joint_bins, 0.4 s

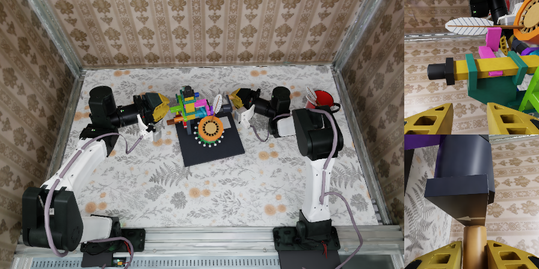R joints 6 127 62 57 -51 -91, 491 -102 113, 51 86 -10, 13 3 99, 18. L joints -10 75 49 11 57 104, 339 124 278, 41 -90 -15, -6 14 -99, 26. Camera -161 0 965, 50 2 -87, 0 -100 -2

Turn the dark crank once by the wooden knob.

128 130 122 136 128 128 41 128 128 128 128 128 128 72
